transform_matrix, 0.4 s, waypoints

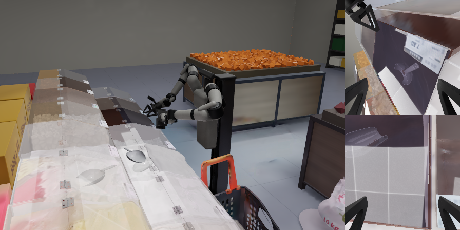R 389 -337 -26, 90 12 -42, 10 -99 -6, 89. L 392 -35 26, 14 -86 -49, 17 51 -84, 87. Base. Camera 963 1829 778, -32 -88 -34, -94 34 0
right matrix: 0.422 0.102 0.901 0.389 -0.008 -0.993 0.117 -0.337 0.907 -0.056 -0.418 -0.026; gripper: 0.089
left matrix: -0.975 0.174 0.137 0.392 -0.029 0.511 -0.859 -0.035 -0.220 -0.841 -0.494 0.026; gripper: 0.087
base: 0.000 0.000 0.000

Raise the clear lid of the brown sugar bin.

right matrix: 0.423 0.105 0.900 0.390 -0.009 -0.993 0.120 -0.334 0.906 -0.059 -0.419 -0.033; gripper: 0.090
left gripper: 0.088
base: 0.000 0.000 -0.001
